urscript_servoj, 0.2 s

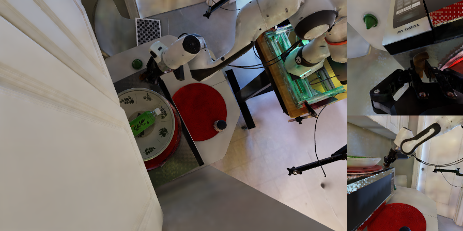R joints -21 43 13 -81 -26 158 21, 850 -169 325, 56 -17 -81, 28 96 -1, 24. Camera 842 193 1249, -5 -14 -99, -94 35 0
servoj([-0.3718, 0.7536, 0.2212, -1.4069, -0.4593, 2.7556, 0.3704])
rq_move(185)

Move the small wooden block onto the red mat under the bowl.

servoj([-0.3748, 0.7789, 0.2290, -1.3691, -0.4530, 2.7495, 0.3589])
rq_move(220)
